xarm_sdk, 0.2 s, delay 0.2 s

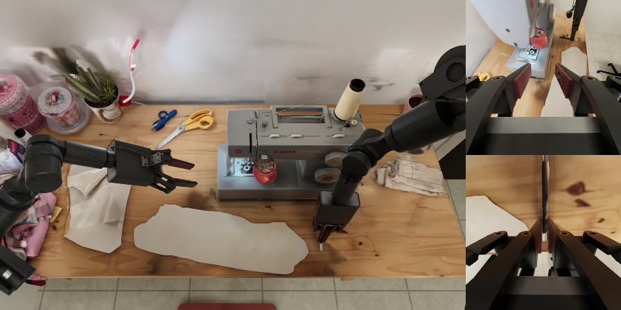R 288 -289 36, -18 0 -98, -6 -100 1, 8. L 404 89 213, 14 -73 -67, -98 -20 1, 45. Camera 24 -28 1050, 47 0 -88, 1 -100 0
right.set_servo_cartesian([288.4, -288.7, 36.1, 179.6, 10.2, -3.4])
right.set_gripper_position(76)
left.set_servo_cartesian([404.2, 89.2, 213.5, 179.4, -47.8, -78.1])
left.set_gripper_position(444)

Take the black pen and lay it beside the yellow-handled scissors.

right.set_servo_cartesian([251.9, -286.4, 64.2, 179.5, 10.2, 14.6])
right.set_gripper_position(0)
left.set_gripper_position(445)
